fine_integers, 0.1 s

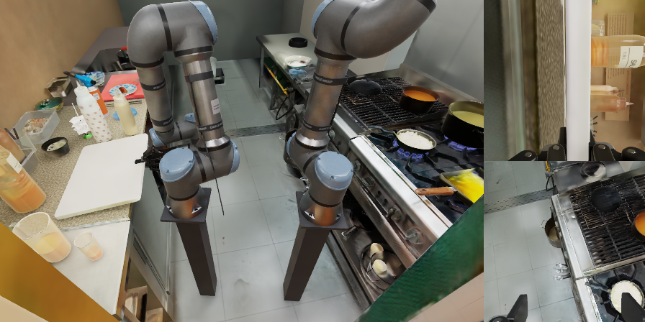R 378 -474 698, 48 2 -88, -1 -100 -3, 87. L 153 478 40, -25 96 -11, -4 10 99, 19. Camera -564 3 728, 74 5 -67, 6 -100 -1
37832,-47372,69830,-30175,201,-7713,8749,15274,47832,3957,2957,-22013,-19821,1939

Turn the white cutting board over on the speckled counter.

37831,-47369,69832,-30175,200,-7714,8760,15099,47541,2881,2837,-21570,-20155,3
